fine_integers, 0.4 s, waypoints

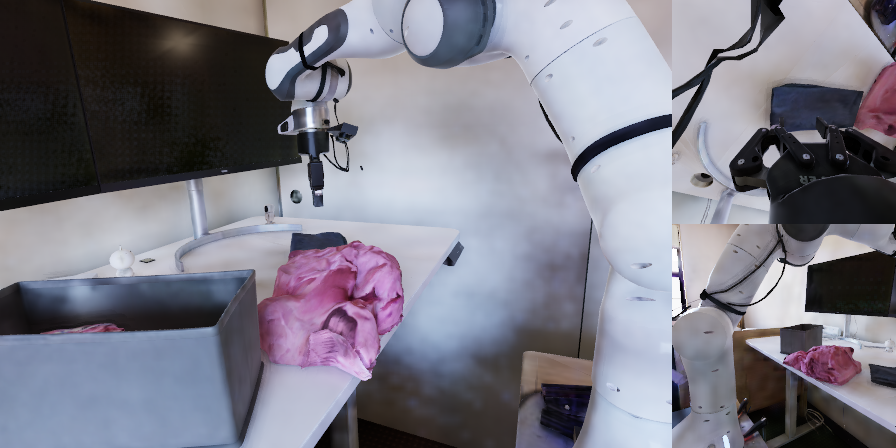R 593 -316 124, -9 10 -99, -53 84 13, 60. Camera 133 512 291, 44 -87 -23, -90 -44 -4
59325,-31639,12395,8596,-29592,-1854,5969

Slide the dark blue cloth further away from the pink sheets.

61229,-33834,11994,9327,-29490,-2127,6030
